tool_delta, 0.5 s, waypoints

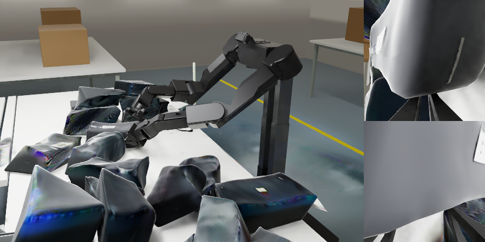R -283 732 1908, -51 73 -45, -79 -60 -9, 68. L -264 734 1735, -72 54 44, 62 78 6, 10. Camera 790, 0 34 94, 100 0 0

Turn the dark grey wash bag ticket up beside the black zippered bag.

R508520444499497500504 L515469453500499500504
